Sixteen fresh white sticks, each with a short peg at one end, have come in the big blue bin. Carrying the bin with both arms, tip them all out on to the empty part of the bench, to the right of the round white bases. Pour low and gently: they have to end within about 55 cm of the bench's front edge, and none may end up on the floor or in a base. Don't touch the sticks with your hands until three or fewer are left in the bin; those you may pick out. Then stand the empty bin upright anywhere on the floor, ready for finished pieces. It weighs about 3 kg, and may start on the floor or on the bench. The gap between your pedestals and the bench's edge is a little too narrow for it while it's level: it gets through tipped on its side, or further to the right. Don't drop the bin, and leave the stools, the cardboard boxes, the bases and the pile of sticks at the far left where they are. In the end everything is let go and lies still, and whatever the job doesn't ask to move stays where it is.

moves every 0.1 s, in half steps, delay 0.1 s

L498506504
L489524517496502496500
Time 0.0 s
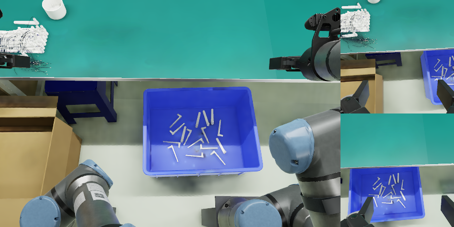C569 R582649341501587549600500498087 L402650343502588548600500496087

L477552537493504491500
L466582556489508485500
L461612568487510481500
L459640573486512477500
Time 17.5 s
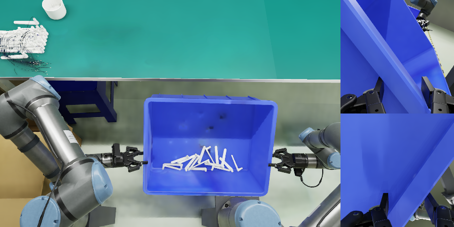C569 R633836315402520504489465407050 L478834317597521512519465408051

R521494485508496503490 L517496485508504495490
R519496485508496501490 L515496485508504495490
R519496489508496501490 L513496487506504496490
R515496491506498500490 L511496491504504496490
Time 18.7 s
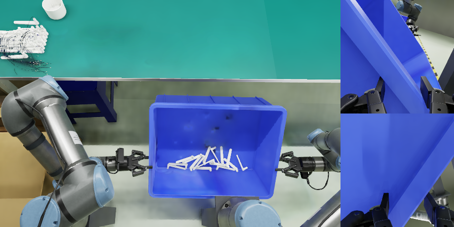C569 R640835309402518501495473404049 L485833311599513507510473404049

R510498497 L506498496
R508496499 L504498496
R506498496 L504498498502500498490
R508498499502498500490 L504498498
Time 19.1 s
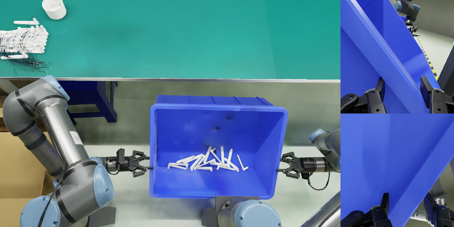C569 R641835308402518500495474404049 L486833310599512506509473404049

R508498499 L504500498502502498490
R506498498 L504500498
R508496499504498500490 L504498498502502498490
R508496499 L504498496
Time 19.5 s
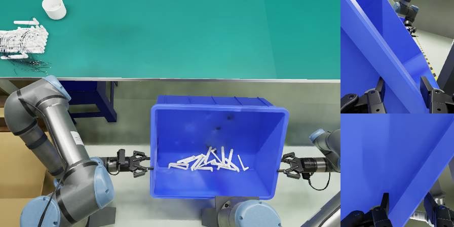C569 R642835307402517499496474403049 L486833310599511506508474404049

R508498499 L504498496504502498490
R506498496 L504500498
R506498498 L504498498
R506496498502500500490 L504498498
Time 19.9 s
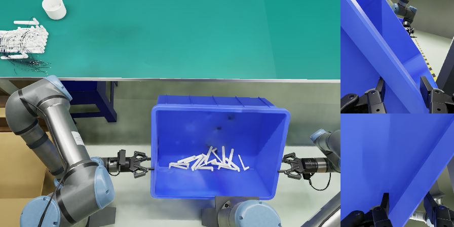C569 R643835307401517499497476403049 L487833309599510505507475403048

R506496500
R504496500
R504498502
R504498502
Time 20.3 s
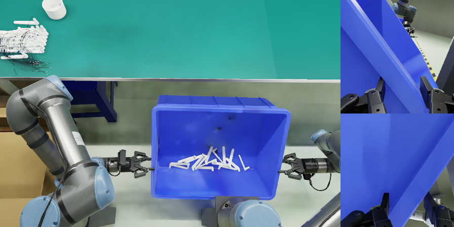C569 R643834306401517499497476403049 L488833309599510505507476403048

R504498502
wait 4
R499500492516500499490 L497502490516500499490
R493502481532500498490 L495504480532500498490
R490498475544500499490 L490500473544500497490
R488492477544500499490 L490494475542500499490
R483484479542500499490 L486484477542500499490
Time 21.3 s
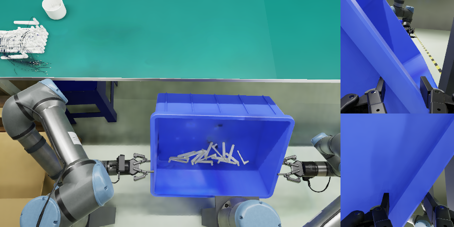C569 R642835303402517503497499400049 L486833305599508507507498400048

R481478481542500499490 L481480479542500499490
R473466488542500499490 L475468482542500499490
R466458492544500501490 L469460488542500499490
R462442503538500501490 L462444499536500498490
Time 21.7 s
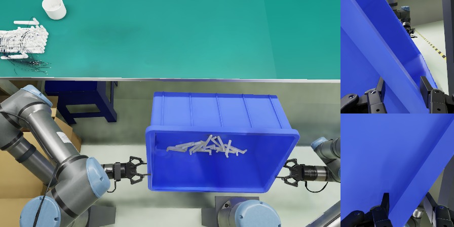C569 R637830300402517508497526404049 L481829302599506509507526404048

R457436511530500500490 L459436507530500498490
R455428517522500500490 L457428513522500500490
R457428517518500499490 L459428513518500499490
R455426513514500501490 L459426509514500499490
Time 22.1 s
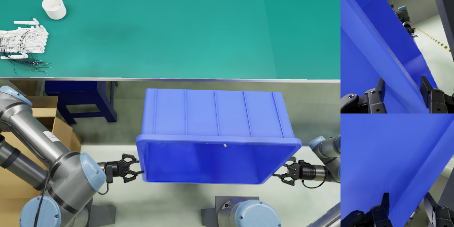C569 R629818301402515510497542409049 L474817304599504509507541409048

R457424515512500499490 L459426509510500499490
R457424513508500501490 L459426507508500499490
R457426511506500500490 L459426507
R457426509 L460424505504500498490
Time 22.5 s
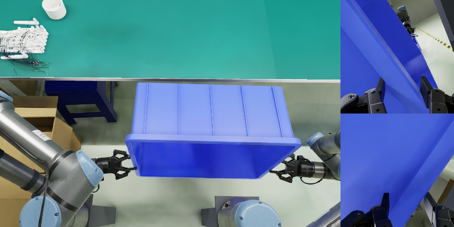C569 R622805303402514511497547412049 L466804306600503509507546412048

R455426509 L458424505
R455426511502500500490 L458426505
R453428509 L456428505502500500490
R453428509504500500490 L456426505
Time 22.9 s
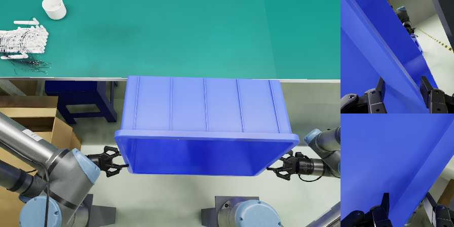C569 R613792305402514511497548412049 L458791307599503510507547412049

R453428509 L456426503
R453426507 L458428503502502498490
R455426509 L458428503
R455426509 L458426503
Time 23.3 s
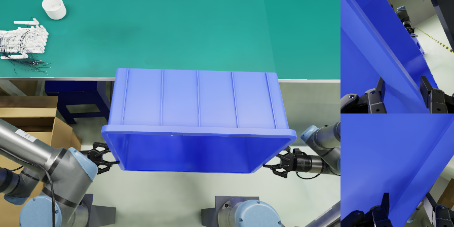C569 R605779305402514511497549413049 L449778308600503509507549413049

R455426509 L458424503
R457426507502500500490 L460424503
R459426507 L462424503502500500490
R461424507 L464424504
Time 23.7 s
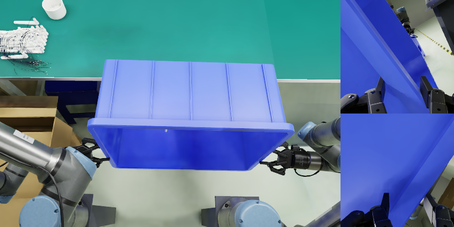C569 R597766306402514511497550413049 L442765309600503509507549413049

R461422509 L464424504
R463422508 L466422504
R463422508 L466422504
R468420506 L470420504
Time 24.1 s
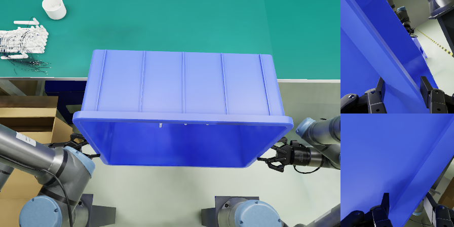C569 R591752308402514511497550413049 L435751310600503509507549413049

R469420508 L472420504
R474420506 L474420502
R474420506 L476420502
R476418506 L476418502
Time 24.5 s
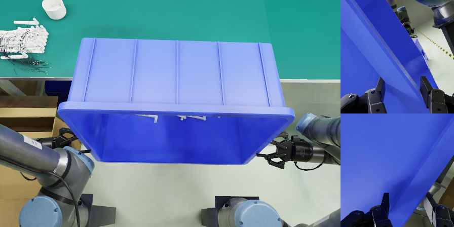C569 R586737308402514511497550413049 L430736311600503509507549413049

R477418508 L478418504
R479416509 L480418505
R481416509 L481418507
R487416513 L487416509
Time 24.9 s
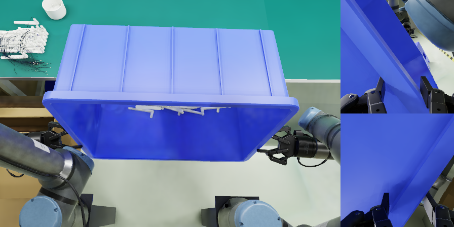C569 R582722309402514511497550413049 L426721312600503509507549413049

R491416517 L491416513
R494420528 L494420524
R496422534 L494422532
R499426544 L497426542
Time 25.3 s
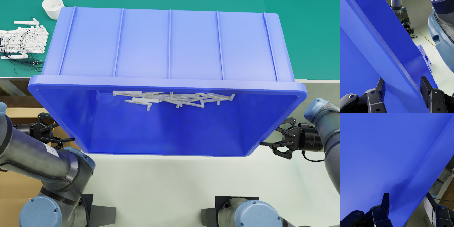C569 R581709312402514511497550413049 L425708315600502509507549413049

R501426548 L497428546
R502454534 L496456532
R501478516 L497480514
hold
